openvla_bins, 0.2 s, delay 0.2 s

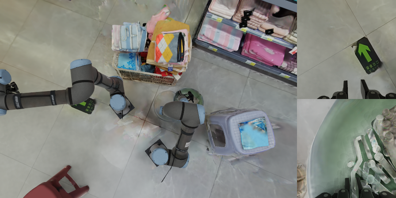R 313 -33 1690, 9 -22 97, 38 91 17, 14. L -836 -38 1100, 0 17 99, 78 -61 11, 23. Camera 1709, 0 -18 -98

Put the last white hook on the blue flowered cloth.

128 128 128 128 128 127 0 128 128 128 128 128 128 69
